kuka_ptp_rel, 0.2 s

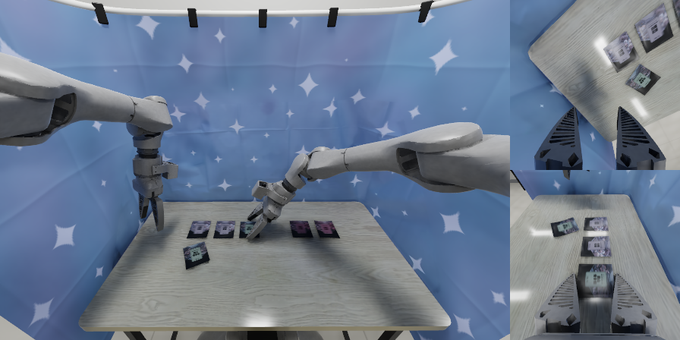R joints 17 -27 -116 -70 58 -14 43, 419 40 18, 0 56 -83, 100 -1 0, 91. L joints -38 35 131 -67 -54 76 -59, 361 384 113, -20 14 -97, -57 -82 0, 95. Base. Camera -120 23 597, 87 -1 -50, -1 -100 0

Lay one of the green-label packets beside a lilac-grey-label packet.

R: PTP_REL {A1 0.41, A2 -0.21, A3 0.00, A4 -0.88, A5 0.00, A6 -0.30, A7 0.04}
R: GRIP(97.5)
L: GRIP(97.0)
